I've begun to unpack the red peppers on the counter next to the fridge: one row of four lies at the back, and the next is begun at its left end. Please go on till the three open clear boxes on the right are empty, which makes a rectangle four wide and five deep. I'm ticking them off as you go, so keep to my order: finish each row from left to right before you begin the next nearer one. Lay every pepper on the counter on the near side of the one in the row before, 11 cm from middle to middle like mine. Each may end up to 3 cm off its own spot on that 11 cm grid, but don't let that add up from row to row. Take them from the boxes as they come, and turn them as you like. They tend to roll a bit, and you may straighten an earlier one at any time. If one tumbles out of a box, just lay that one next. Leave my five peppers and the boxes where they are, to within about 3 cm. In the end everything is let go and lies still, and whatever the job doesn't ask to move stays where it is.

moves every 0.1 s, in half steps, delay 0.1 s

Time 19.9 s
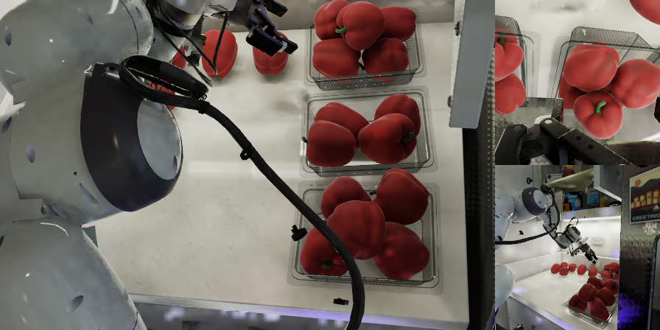C554 R489675444563577515487491599087e442589319

R581502514
R571506512
R558508513
R548508512
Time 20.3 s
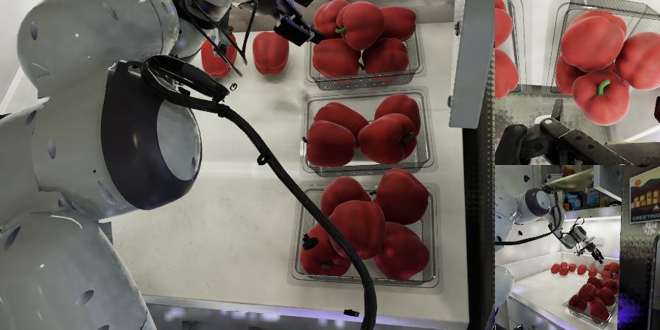C554 R501674446564576515486491599087e445591321

R540510510
R536510507
R531512506496498505500
R528510505496498505500
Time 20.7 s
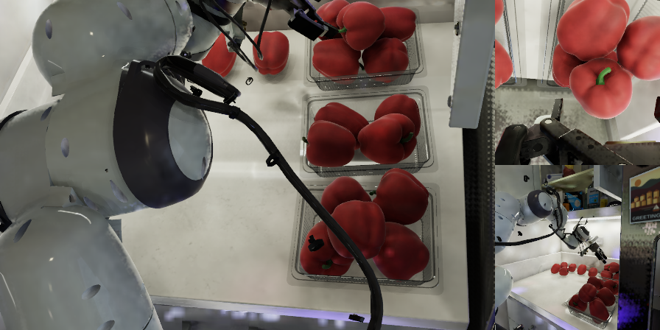C554 R506673447564575516486492599087e447592322

R525510504
R525510504
R525512504
R520512503
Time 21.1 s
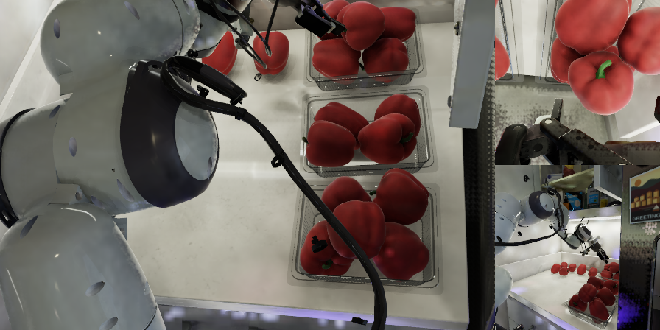C554 R508673448564575515486492599087e448593323

R514514501
R511514499
R508512498
R506510499
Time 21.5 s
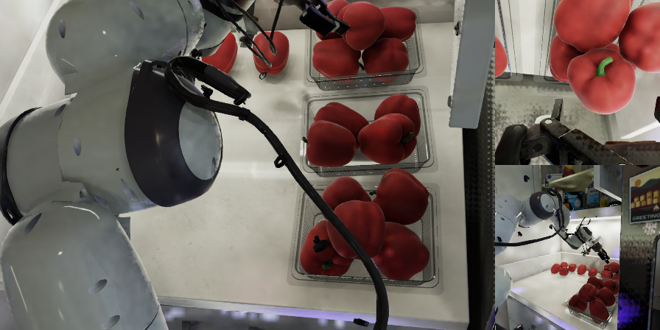C554 R510674448563576515485493599087e449594324

R504506500
R500504500
R496502500
R496502500
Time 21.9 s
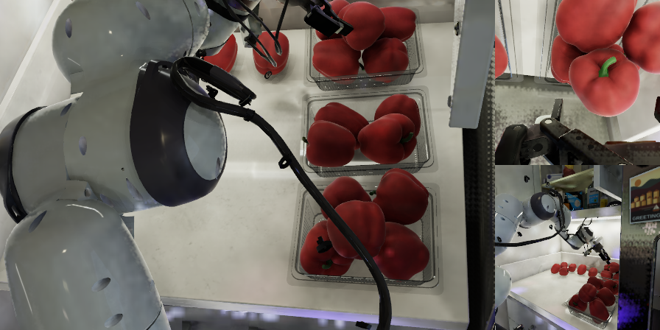C554 R511675448562577515485493599087e450594324

R496500500
hold
hold
hold
